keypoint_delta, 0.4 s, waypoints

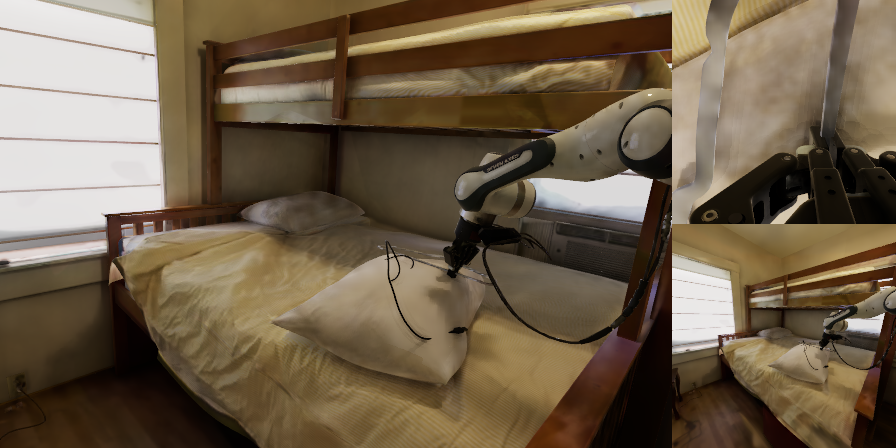R 345 348 1044, -19 96 19, -82 -4 -57, 7. Camera 538, 1 21 98, 100 -6 0

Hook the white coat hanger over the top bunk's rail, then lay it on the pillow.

R501497497495500495506501503
